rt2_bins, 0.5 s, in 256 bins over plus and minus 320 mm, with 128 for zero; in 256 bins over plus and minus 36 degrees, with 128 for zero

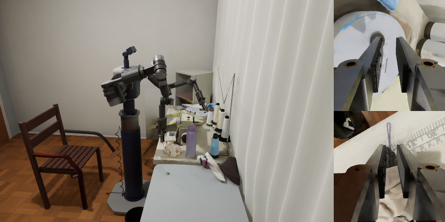R 323 -213 23, 0 1 -100, 43 90 0, 12. L 686 438 86, 36 -61 -71, 36 -61 71, 15. Camera 531 -1772 849, -10 93 -34, 99 11 0

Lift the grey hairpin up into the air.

0 129 128 127 128 128 128 209 128 128 128 128 128 128 202
